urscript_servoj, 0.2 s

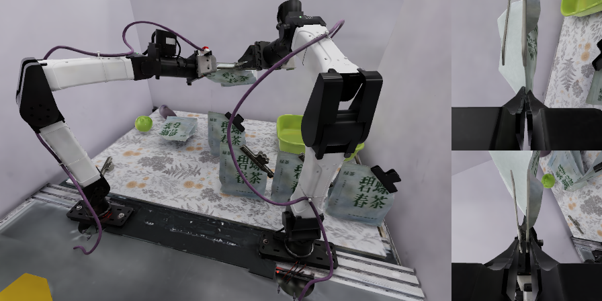R joints 16 86 103 -47 -24 88, 362 -92 403, 64 61 -47, -47 -18 -87, 12. L joints -36 83 79 -8 9 65, 385 29 361, 69 -70 -21, -45 -18 -88, 0. Camera -365 -186 576, 80 17 -57, 20 -98 -1
servoj([0.2746, 1.5095, 1.7914, -0.8119, -0.4251, 1.5372]) # right
rq_move(223) # right
servoj([-0.6362, 1.4458, 1.3740, -0.1436, 0.1637, 1.1388]) # left
rq_move(254) # left

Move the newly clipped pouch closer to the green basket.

servoj([0.2710, 1.5095, 1.7874, -0.8314, -0.4359, 1.5301]) # right
rq_move(255) # right
servoj([-0.6362, 1.4457, 1.3740, -0.1436, 0.1653, 1.1388]) # left
rq_move(255) # left
